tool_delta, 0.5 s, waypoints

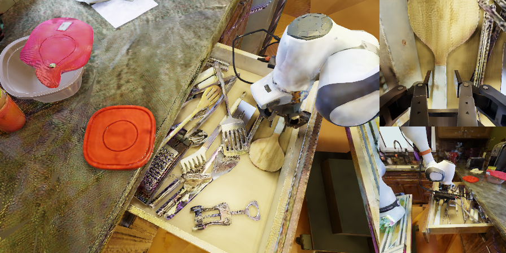R 262 634 323, 16 98 -6, -86 17 48, 37. Camera 514, 0 89 45, 100 0 0

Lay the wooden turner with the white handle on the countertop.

R500499536494502499501
